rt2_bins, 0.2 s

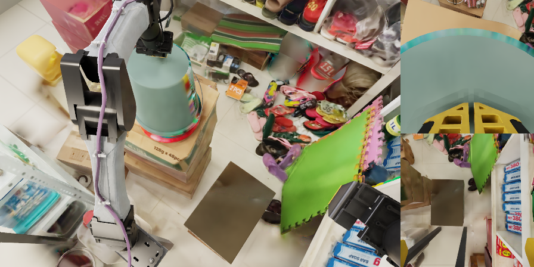R 275 -200 315, 46 2 -89, 1 -100 -1, 93. L 456 412 117, 28 16 -95, 48 -88 0, 0. Camera 89 -9 702, 34 25 -91, 59 -81 0

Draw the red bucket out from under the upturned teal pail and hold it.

0 128 128 128 128 128 128 0 130 129 140 131 123 128 255
